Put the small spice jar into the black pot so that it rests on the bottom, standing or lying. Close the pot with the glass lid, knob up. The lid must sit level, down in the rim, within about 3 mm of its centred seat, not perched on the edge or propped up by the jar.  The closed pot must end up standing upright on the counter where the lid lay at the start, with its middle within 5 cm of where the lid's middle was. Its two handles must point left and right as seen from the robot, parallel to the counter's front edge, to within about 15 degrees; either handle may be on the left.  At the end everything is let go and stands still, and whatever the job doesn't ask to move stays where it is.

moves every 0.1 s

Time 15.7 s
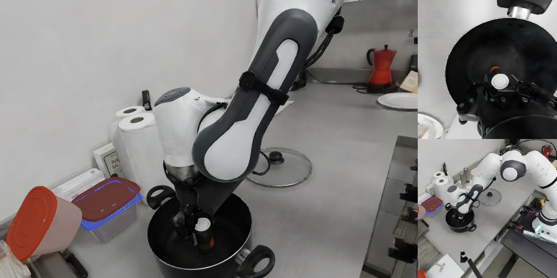C527 R481615356501600499441500419069e572476345

R512447498501500502522
R523436505501500501513
R534431512
R542448524
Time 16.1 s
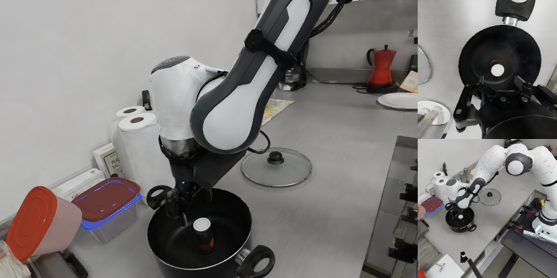C527 R481600358498600501440500420087e577467344

R546467534
R545486537498499498500
R544498537498498498500
R542503535498498498500
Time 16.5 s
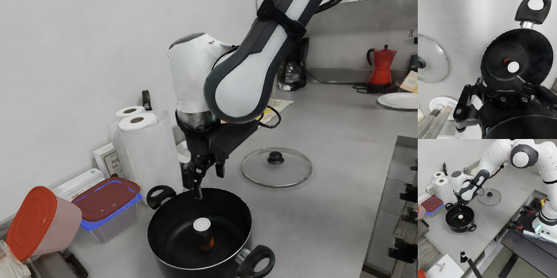C527 R491595371501600501439501421087e583460348

R539503533498498500500
R538501532498498501500
R538500532498498502500
R539499532498498502500
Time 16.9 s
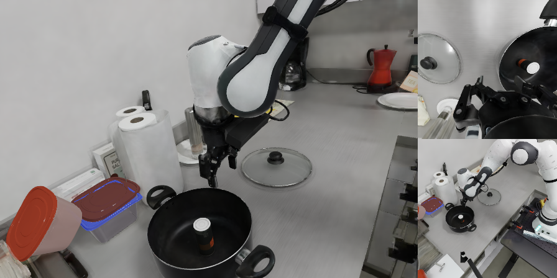C527 R499598384502600501439502421087e586459353

R530497520498498502500
R530497519498498502500
R531497520498497502500
R535498525498498502500
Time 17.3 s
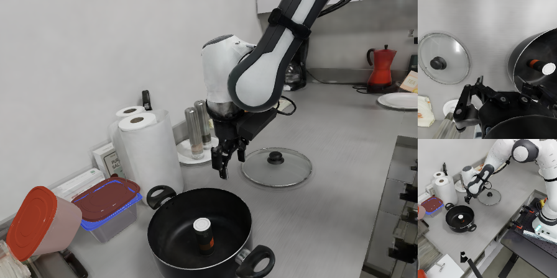C527 R506599393502600501440502420087e588459357

R529497518498498502500
R530498520498498503500
R531498521498498503500
R535499525498498503500
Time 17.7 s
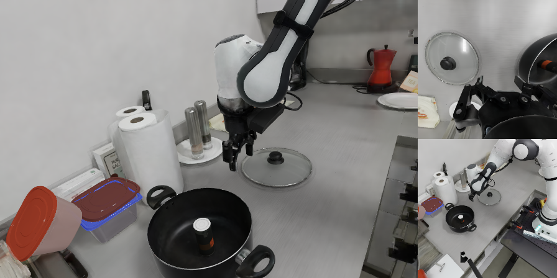C527 R513601402502600501440502420087e591458361

R529498518498499502500
R530498520498499502500
R530498520498499503500
R532499524498498503500
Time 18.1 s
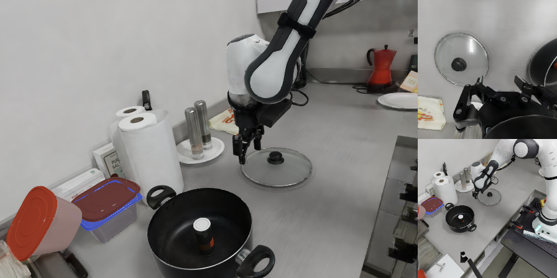C527 R521602411503600501440502420087e594458364

R527498518498498503500
R529499519498498503500
R529499521499499503500
R532501524499499503500
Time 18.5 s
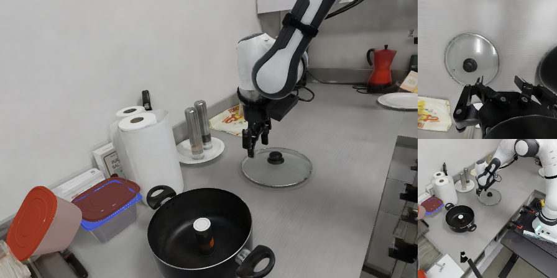C527 R528603420503600501440502420087e597458368

R526500517499499503500
R527502519498498503500
R526503519498498503500
R526504521498498503500
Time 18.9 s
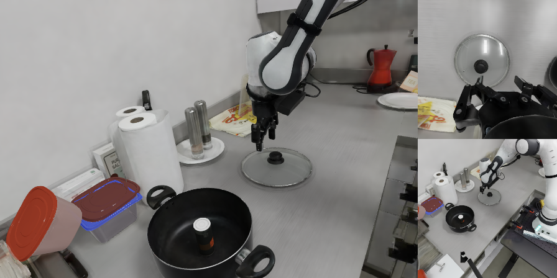C527 R536603428503600500440502420087e600458371

R523504519499499503500
R519508515499499503500
R514510511499499503500
R510511507499499503500
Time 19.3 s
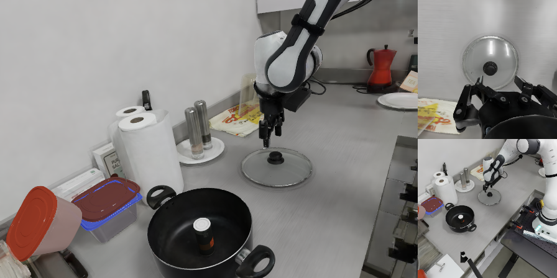C527 R542605434503600500440502420087e602459374

R507511506499498503500
R505510506499498503500
R504508506499499503500
R504508507499499503500
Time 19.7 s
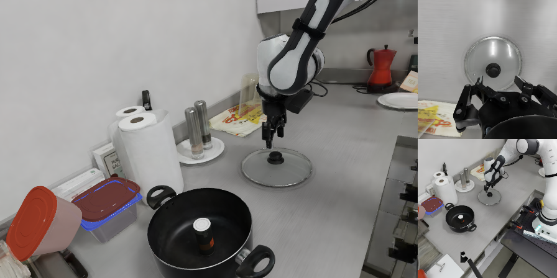C527 R545607436503600500440502420087e602460376

R503507507499499503500
R503507507499499503500
R502506505499499503500
R500505503499499504500
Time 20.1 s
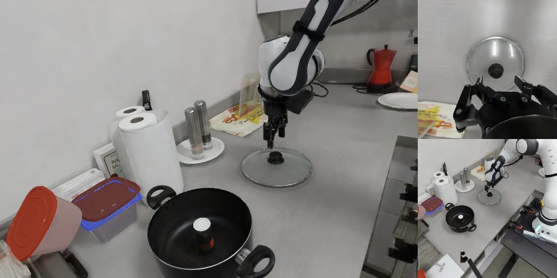C527 R546608438503600500440502420087e602461377

R499503501499499504500
R498503500499499503500
R498502499499499503500
R498502499499499503500
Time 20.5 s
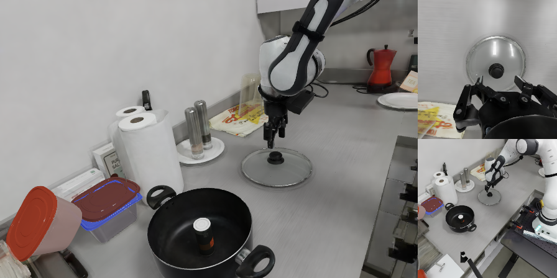C527 R546608438502600500440501420087e603462377

R498502499500499503500
R499502499
R500501498
R501500496
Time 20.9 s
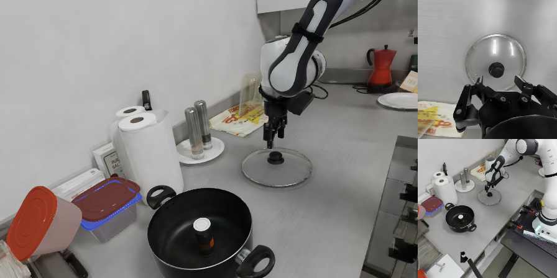C527 R545609439500600500441500420087e603462378

R501499496
R501498497
R501498497
R501498498
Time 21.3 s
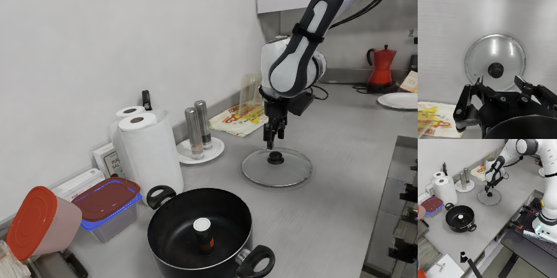C527 R545609438500600500441500419087e603462378

R502497499
R502497499
R501497499
R501497499
R501497499
R501497500
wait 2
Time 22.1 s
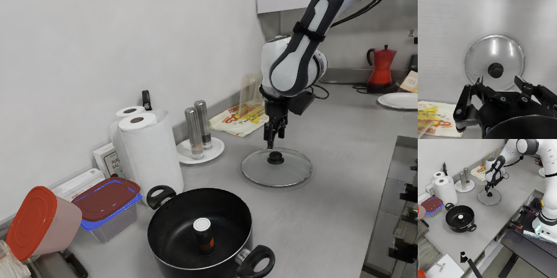C527 R546609438500600500441500419087e603462377

hold
hold
hold
R499506501499500500481
R498512503499500500481
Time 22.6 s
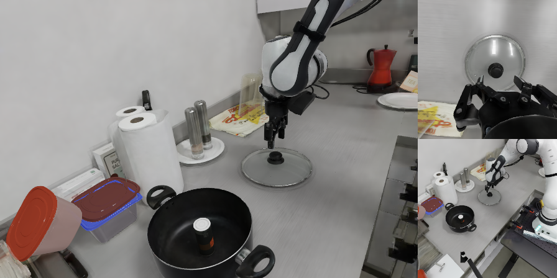C527 R546609438500600500441500419080e603462378

R497520504499500500483
R495527505499500500493
R494530505
R493530507
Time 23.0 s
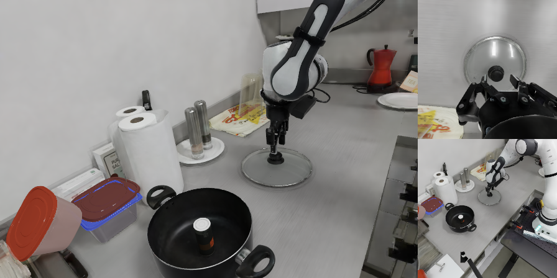C527 R547613437500600498440499420067e602464379

R492527508
R493523508
R493520509
R493517509
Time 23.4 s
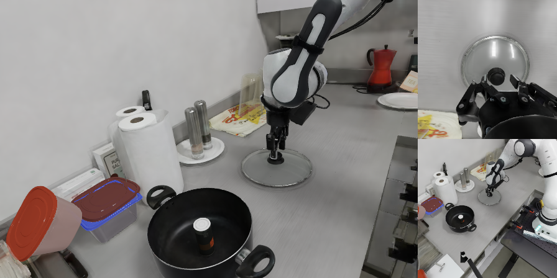C527 R547617436500600498440499420067e601467380

R494515509
R494514508
R494513508
R495512508
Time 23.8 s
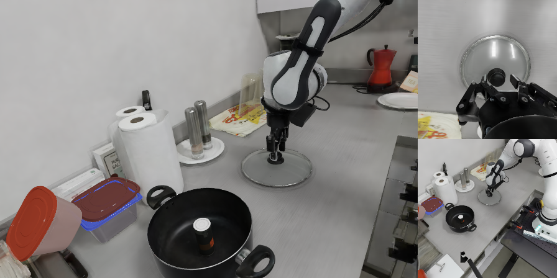C527 R547618436500600498440499420067e601467381

R494511508
R494510508
R494510508
R494510508
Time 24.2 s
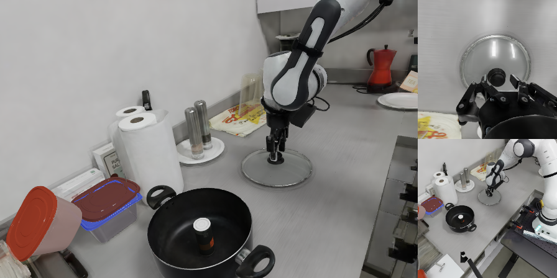C527 R546619436500600498440499420067e601468381

R495509507501499500460
R497507505501499500460
R498504504501499499460
R500501502501499499460
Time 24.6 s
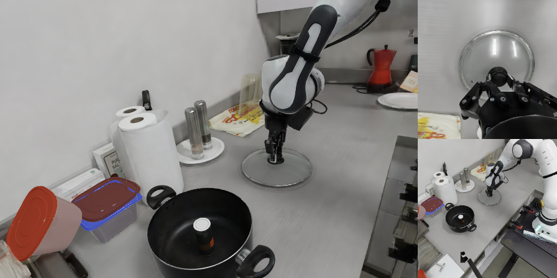C527 R545621438499600499441499420046e600471382

R501499501501500499460
R501499500501500499460
R501498500501500499460
hold
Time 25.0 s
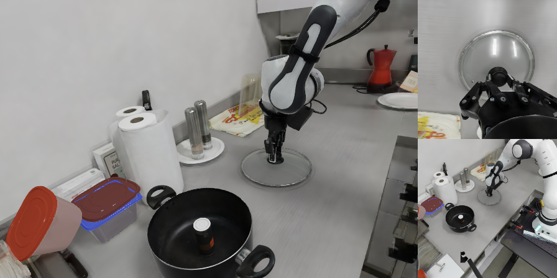C527 R545621438500600499441499419046e599471382

R502499500
R502499500
R502499499
R504488497
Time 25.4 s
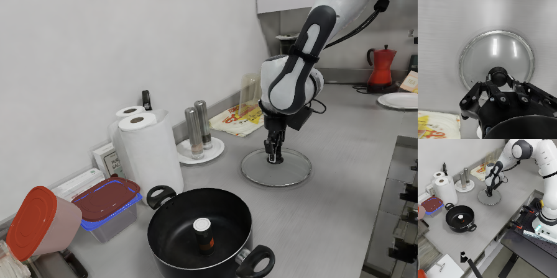C527 R545621438500600500441500419046e599470381

R506478494
R505460489
R505444484
R498425475
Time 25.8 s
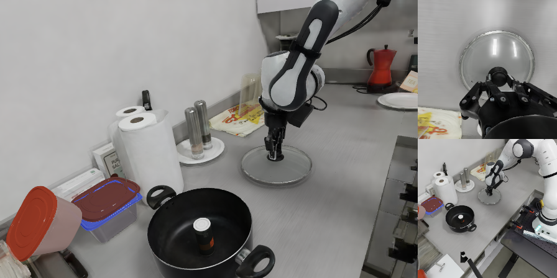C527 R545617438500600501441500419046e600467379

R499434475
R497428467
R489432458
R480433450497501499490
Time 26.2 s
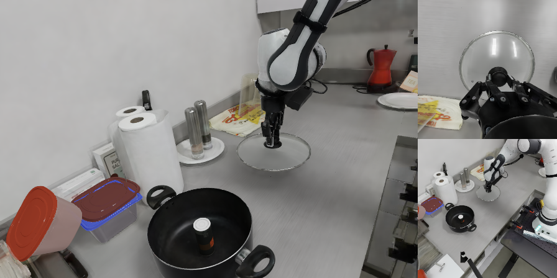C527 R541601433500600502442501419046e603457372

R474443447497501500490
R472453447
R474462450
R485473464
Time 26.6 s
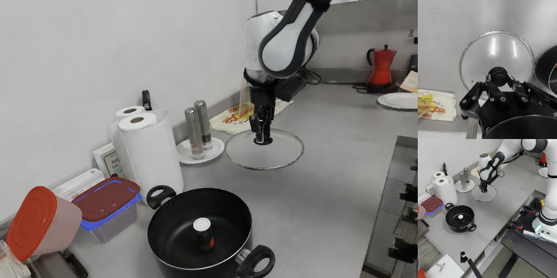C527 R531591420499600501442501419046e603450364

R485477466
R483480465
R478479461
R482480466
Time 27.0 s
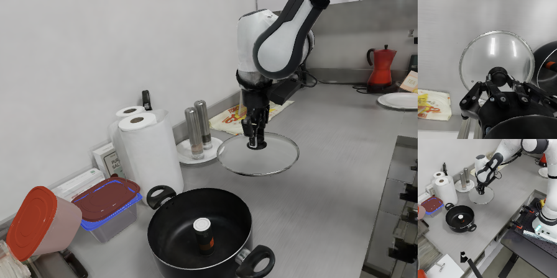C527 R524589411499600501442500419046e601450360

R480479465498501498490
R479478465497501498490
R475477462497501497490
R480478470498501498490
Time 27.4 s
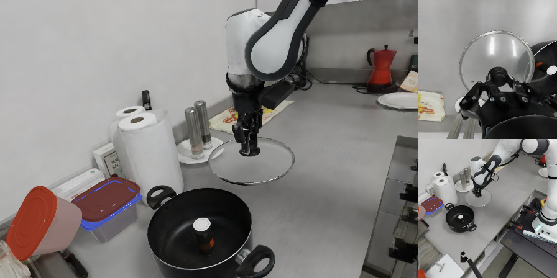C527 R518588401501600499442500419046e599449357

R478479469498501498490
R477480467498501498490
R474481464497501497490
R479482471498501497490
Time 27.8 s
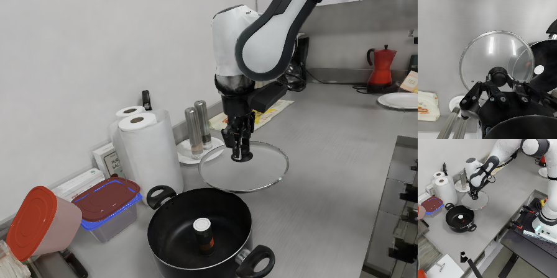C527 R511586392502600499442500419046e597449354

R477484469497501497490
R475485468497501497490
R471486464497501497490
R476488471497501498490
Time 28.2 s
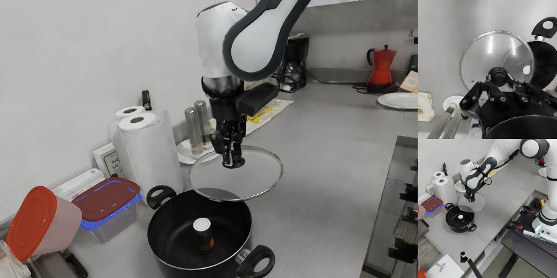C527 R505584383504600497442500419046e594450351

R474488470497501498490
R473488468497501497490
R470488465497502497490
R475488471497501497490
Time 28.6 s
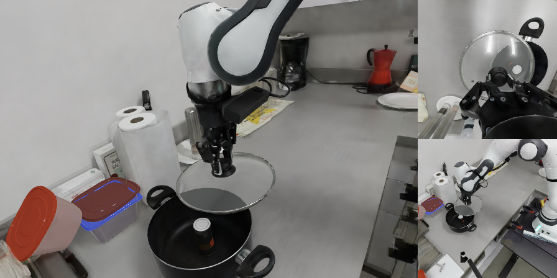C527 R498584374505600496442500419046e590452349

R473489469497501497490
R473491469497501497490
R472491468497502497490
R474491470497502497490
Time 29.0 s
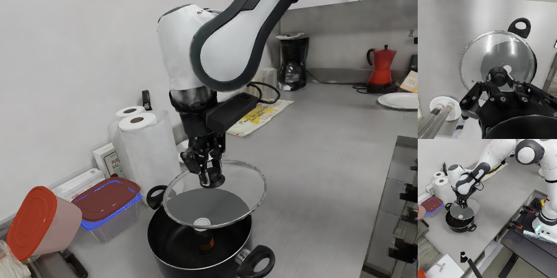C527 R491584365507600496442500419046e586456347

R478495474497501497490
R482497480497501497490
R486498485497501498490
R488497488497502498490
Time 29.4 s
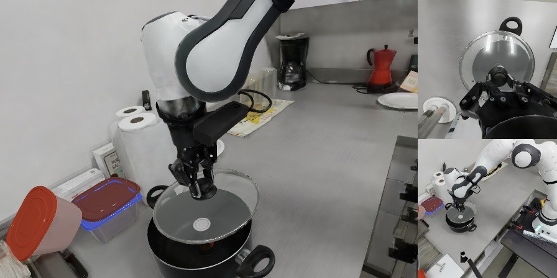C527 R486586359508600495442500418046e583459345

R490496489497502498490
R491494489497502498490
R492492489497501498490
R492492489497501498490
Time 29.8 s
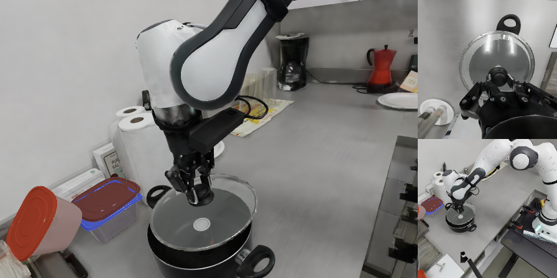C527 R484589357508600494442500419046e581461345

R492492489497501498490
R494490490497502498490
R495489492498502498490
R497487494498502498490
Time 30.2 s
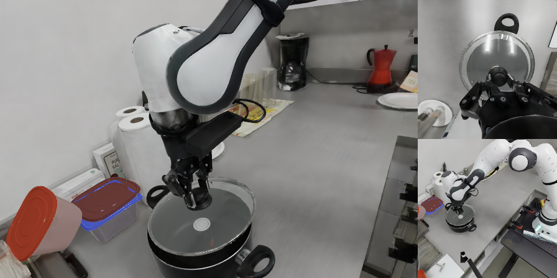C527 R483590356509599494442500419046e580463345

R497487495498501498490
R498486496498501498490
R498487496
R498488496
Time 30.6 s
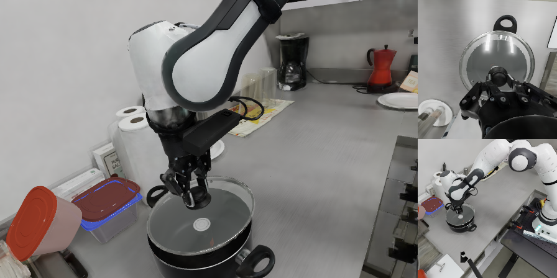C527 R483588355510599494441501419046e580463345

R499492497
R501495499
R502498500
R503499501
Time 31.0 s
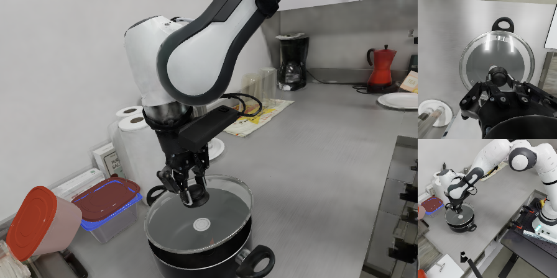C527 R482586355510599493441500419046e580463345

R502500500
R502500499
R501500498
R501500498
R502500499
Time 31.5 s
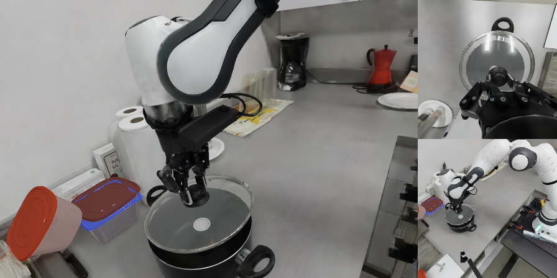C527 R482586355510599492441500420046e580463345

hold
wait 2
R502506499
R502512498
R501515499
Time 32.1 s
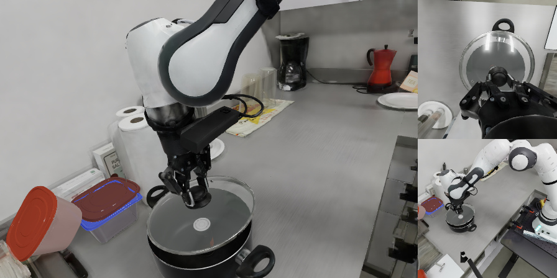C527 R484587354512599492441500419046e580463345

R498517500
R494516502
R490515504
R488512505501500503490
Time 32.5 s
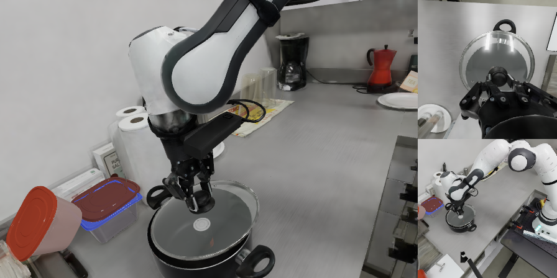C527 R485590354513599491441501419046e579464346

R486510507501500503490
R485509508501500503490
R484509509501500503490
R483511509501500503490
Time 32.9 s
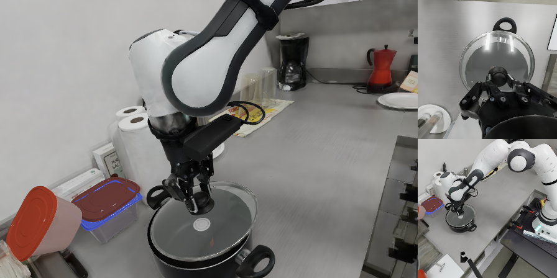C527 R484591354512599491441500420046e579465346

R482513510
R483514509502499504490
R484514508502499505490
R487514507504499506490
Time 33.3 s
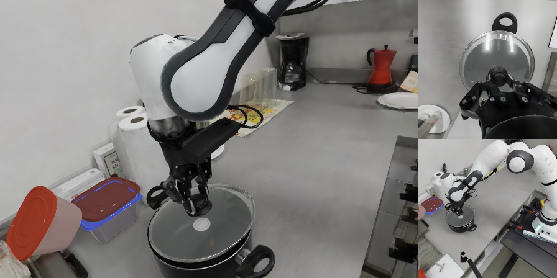C527 R482593355511599491440500420046e578466346

R489513506505499507490
R492513506506499508490
R495513505507499508490
R497511505508499507490
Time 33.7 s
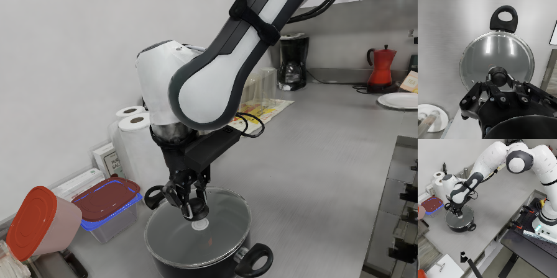C527 R481596355505600493440497420046e577467346

R498508505508499506490
R499506505507499505490
R499506505506499504490
R499506505505499503490
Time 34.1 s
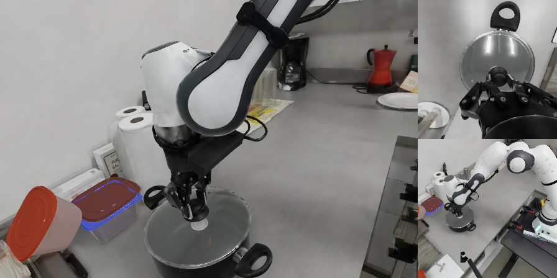C527 R481596355502600495440497420046e578465345

R499506504505499502490
R500506505505499502490
R500506504504500502490
R500506503
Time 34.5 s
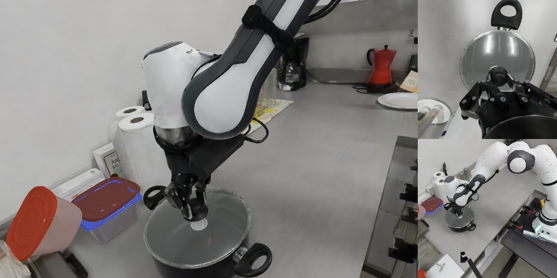C527 R480596355500600498441499419046e578465344

R501506503
R501506502
R501505502
R501505502
R501505502
R502502502
R502498501
R503490500499500497490
R503483499497500495490
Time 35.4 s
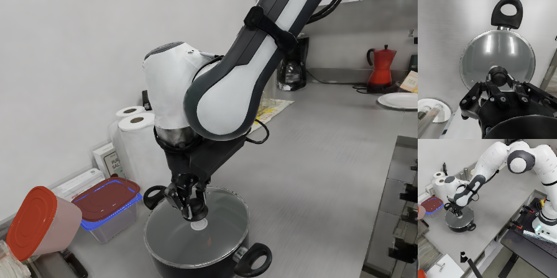C527 R480596355500600499441499419046e578464344

R505472497496500493490
R506462495495500491490
R503464494495500493490
R499469493495500495490
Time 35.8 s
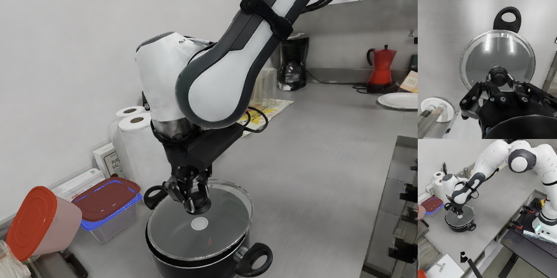C527 R482592356506600499441503420046e579463343

R498477491494500497490
R498483491494500498490
R497486491494499498490
R497486492495499498490
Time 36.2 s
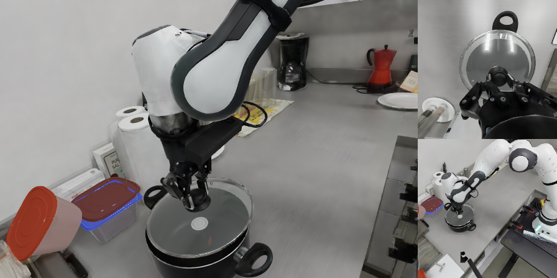C527 R482590355507600498440502420046e580462343

R497487494496499499490
R498490497497499499490
R500495499
R502499500
